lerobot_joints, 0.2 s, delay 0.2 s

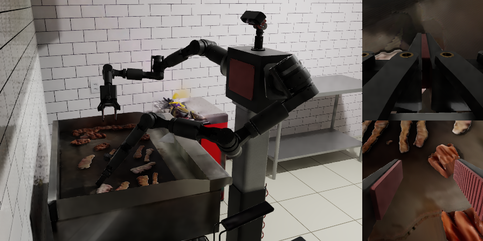R joints -75 43 109 -58 103 95 -86, 609 -378 123, 14 76 -64, 98 -18 0, 58. L joints 29 87 -55 -51 -27 58 -28, 735 112 19, 54 -26 -80, -44 -90 -1, 0. Camera 845 1408 756, -32 -88 -34, -94 35 0
{"right_j1.pos": -75.1, "right_j2.pos": 42.6, "right_j3.pos": 109.5, "right_j4.pos": -57.8, "right_j5.pos": 102.7, "right_j6.pos": 94.6, "right_j7.pos": -85.6, "right_grip.pos": 68, "left_j1.pos": 28.7, "left_j2.pos": 86.5, "left_j3.pos": -54.7, "left_j4.pos": -50.8, "left_j5.pos": -27.3, "left_j6.pos": 58.0, "left_j7.pos": -28.3, "left_grip.pos": 0}

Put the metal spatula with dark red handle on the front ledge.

{"right_j1.pos": -75.1, "right_j2.pos": 42.6, "right_j3.pos": 109.5, "right_j4.pos": -57.8, "right_j5.pos": 102.7, "right_j6.pos": 94.6, "right_j7.pos": -85.6, "right_grip.pos": 70, "left_j1.pos": 28.1, "left_j2.pos": 85.4, "left_j3.pos": -55.2, "left_j4.pos": -52.9, "left_j5.pos": -29.2, "left_j6.pos": 60.5, "left_j7.pos": -26.6, "left_grip.pos": 0}
